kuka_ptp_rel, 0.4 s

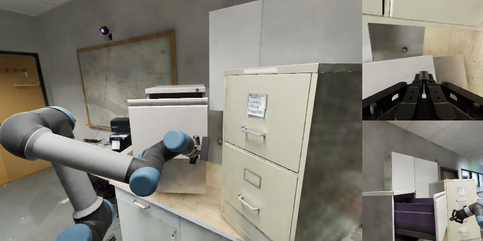R joints -240 -104 123 -139 -36 36, 500 -205 403, 85 14 -51, -50 -9 -86, 1. Camera -200 -565 749, 82 52 -24, 53 -85 -4

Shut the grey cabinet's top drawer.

PTP_REL {A1 2.58, A2 1.76, A3 -0.53, A4 -4.53, A5 -1.41, A6 3.99}
GRIP(0.3)
